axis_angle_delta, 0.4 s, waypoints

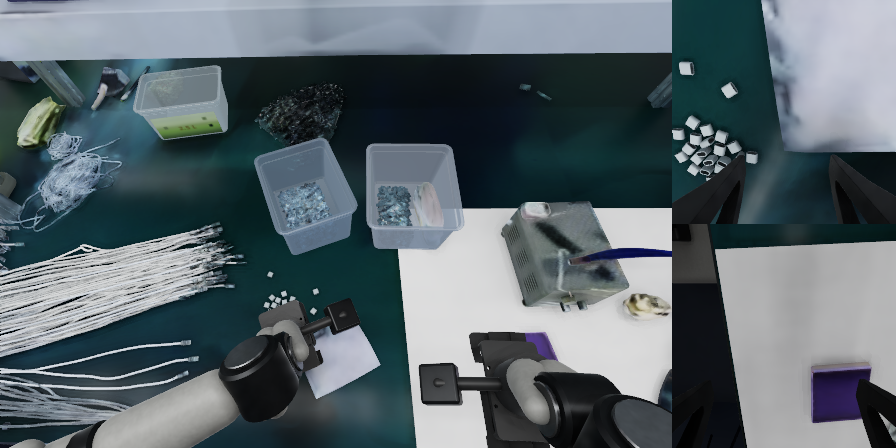R 289 -179 149, -5 1 -100, 100 -1 -5, 89. L 373 93 61, 18 -9 -98, -91 -39 -13, 53. Camera 259 10 669, 49 4 -87, 3 -100 -3

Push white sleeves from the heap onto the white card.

left position: 4.2 7.9 -1.5; rotation: 0.41 0.88 0.25 11.0; gripper: 5.3
